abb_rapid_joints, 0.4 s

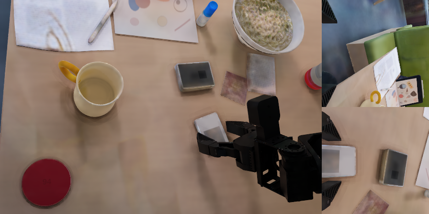R joints 13 -41 14 -141 -86 63 -59, 302 -155 16, 46 16 -87, 32 -95 0, 79. L joints 34 9 62 -134 7 39 -75, 264 454 138, 76 -30 -57, -36 -93 2, 108. Camera 147 199 706, 29 -30 -91, -8 -95 29
T_ROB_R: MoveAbsJ [13.1,-41.5,14.2,-140.6,-85.8,62.8,-59.3], vmax, fine, tool0;
T_ROB_R: g_MoveTo 78.9;
T_ROB_L: MoveAbsJ [34.5,8.6,62.4,-133.9,6.6,38.6,-74.8], vmax, fine, tool0;
T_ROB_L: g_MoveTo 107.8;

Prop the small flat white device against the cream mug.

T_ROB_R: MoveAbsJ [12.8,-41.4,14.2,-140.7,-86.5,62.9,-59.8], vmax, fine, tool0;
T_ROB_R: g_MoveTo 56.1;
